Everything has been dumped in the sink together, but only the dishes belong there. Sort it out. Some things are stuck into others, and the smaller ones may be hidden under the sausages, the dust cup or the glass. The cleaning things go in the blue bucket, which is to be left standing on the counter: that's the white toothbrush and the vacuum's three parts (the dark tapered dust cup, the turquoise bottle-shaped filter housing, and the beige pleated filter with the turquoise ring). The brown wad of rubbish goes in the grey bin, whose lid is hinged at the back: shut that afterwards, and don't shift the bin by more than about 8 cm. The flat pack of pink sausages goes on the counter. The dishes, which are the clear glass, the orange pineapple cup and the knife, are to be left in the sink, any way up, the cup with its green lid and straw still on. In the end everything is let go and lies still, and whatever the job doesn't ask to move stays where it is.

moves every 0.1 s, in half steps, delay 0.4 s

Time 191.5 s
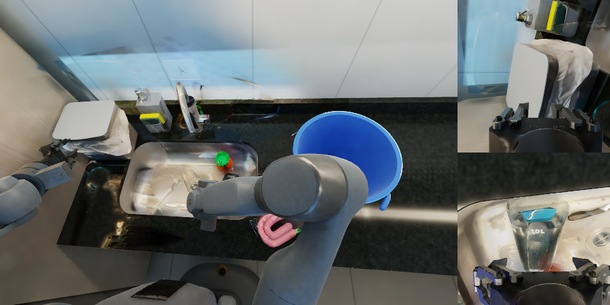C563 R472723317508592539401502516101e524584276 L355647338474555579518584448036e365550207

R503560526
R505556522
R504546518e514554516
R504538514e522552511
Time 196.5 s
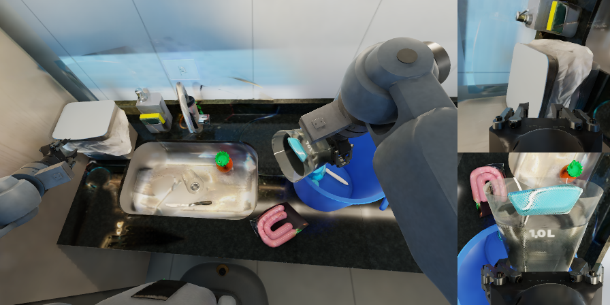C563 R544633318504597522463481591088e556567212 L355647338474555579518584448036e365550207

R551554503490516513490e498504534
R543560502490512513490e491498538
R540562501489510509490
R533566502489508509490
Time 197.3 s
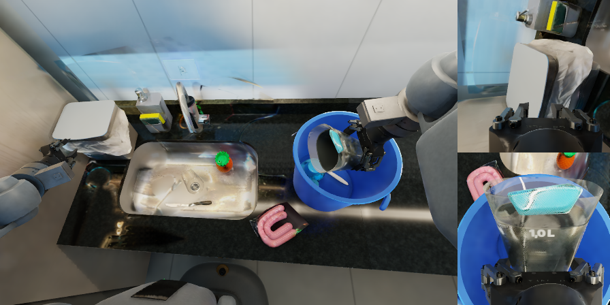C563 R564651319489599509488490599088e557569222 L355647338474555579518584448036e365550207

R516570500493502505490
R512572498495502505490
R508570501e500514528
R506564499e495508527
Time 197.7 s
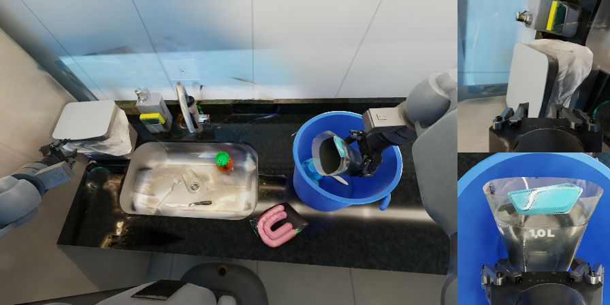C563 R569666319482598504493495600088e558573230 L355647338474555579518584448036e365550207

R505546495496500501490
R503536496
R502532502
R502532500
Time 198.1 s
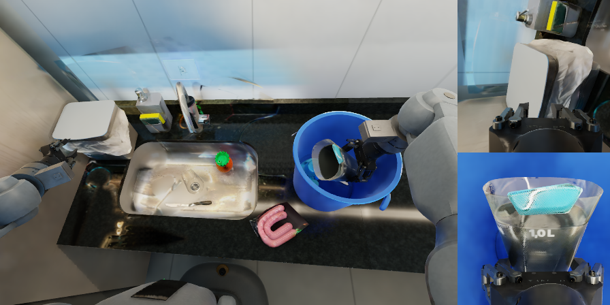C563 R571680319480598502494497600088e560577235 L355647338474555579518584448036e365550207

R500526498
R500520498
R500518500
R502516498
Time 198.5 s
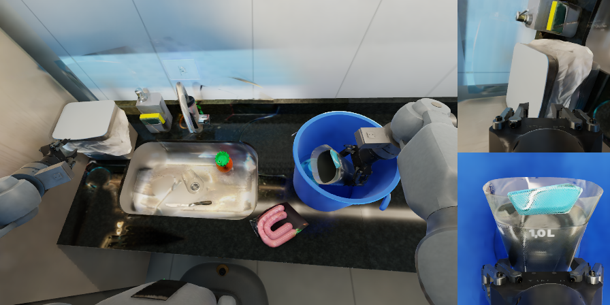C563 R572687319480598500494498600088e560579238 L355647338474555579518584448036e365550207

R502516498
R500516500
R500516498
R500510498
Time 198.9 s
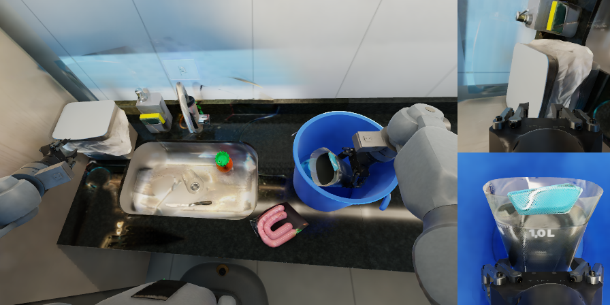C563 R572691319480598500494498600088e561580239 L355647338474555579518584448036e365550207

R500504500498500500515
R500502500498500500515
R500502502500500500513
R500500500500500498505
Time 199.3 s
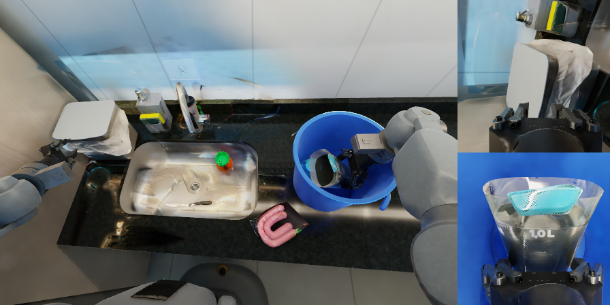C563 R572693319480598500494498600088e561581240 L355647338474555579518584448036e365550207

hold
hold
hold
hold
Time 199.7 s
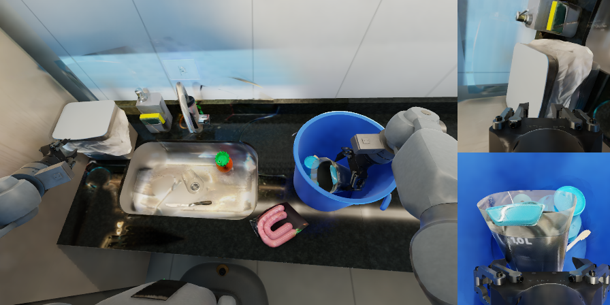C563 R572694319479598500494499600101e561581240 L355647338474555579518584448036e365550207

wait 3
R503478496
R507454491
R505424493
R505406493504500499500
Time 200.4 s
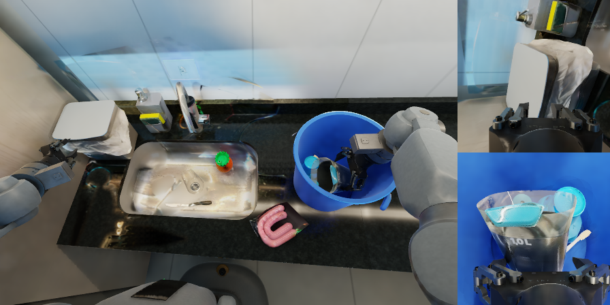C563 R572694319480598500494499600102e561581240 L355647338474555579518584448036e365550207

R500388498507500495500
R496382499509502493500
R483382496513500488500
R476386489514502482500e443432435
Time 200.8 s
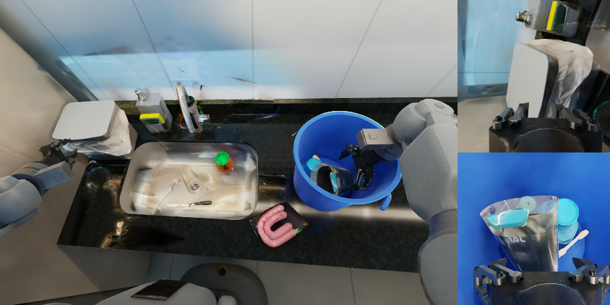C563 R572683316480598499494500600102e560577236 L355647338474555579518584448036e365550207

R465392480517502476500e425422419
R458400473520502469500
R455416468520500469500
R451424468518500471500
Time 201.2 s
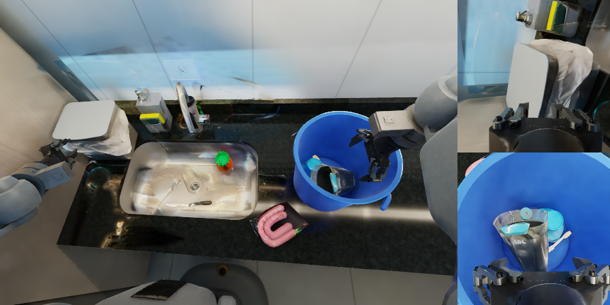C563 R571659316487599507495493600102e554568225 L355647338474555579518584448036e365550207

R462446473515502478500
R473460479510500483500
R484484488503498492500
R494494497
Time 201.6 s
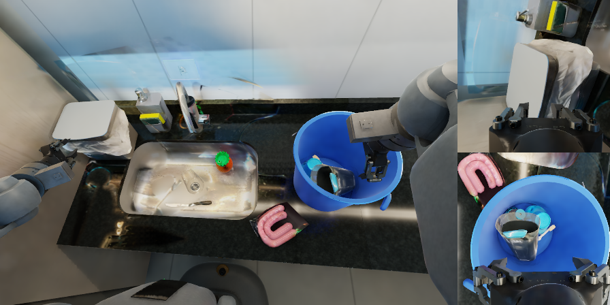C563 R564638312509597522494479598102e539555207 L355647338474555579518584448036e365550207

R500502500
hold
hold
hold
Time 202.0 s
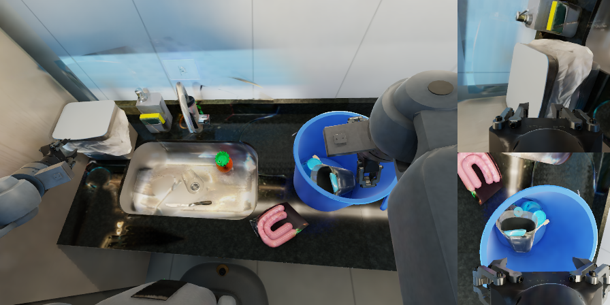C563 R559631309519594528492473596102e530551198 L355647338474555579518584448036e365550207

hold
hold
hold
hold
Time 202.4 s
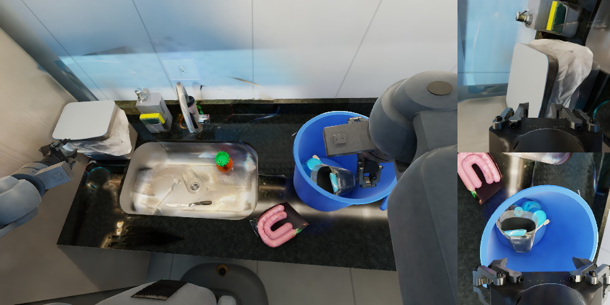C563 R559631309519594528492473596102e530551198 L355647338474555579518584448036e365550207

hold
hold
hold
hold
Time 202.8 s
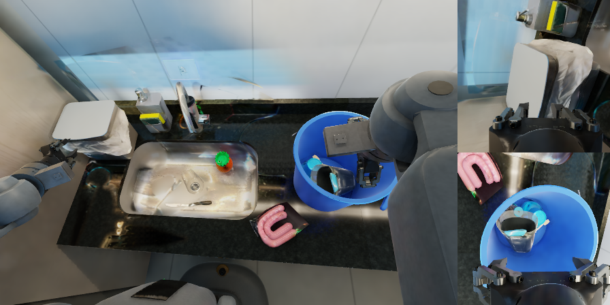C563 R559631309519594528492473596102e531551198 L355647338474555579518584448036e365550207

hold
hold
hold
hold
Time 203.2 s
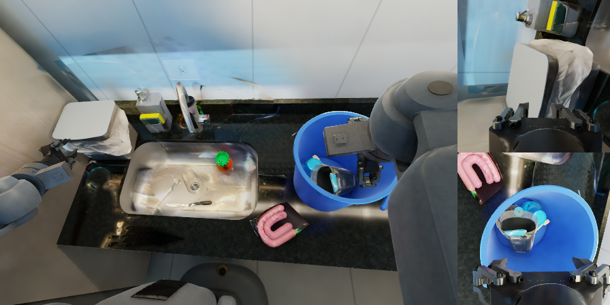C563 R559631309519594528492473596102e531551198 L355647338474555579518584448036e365550207

done
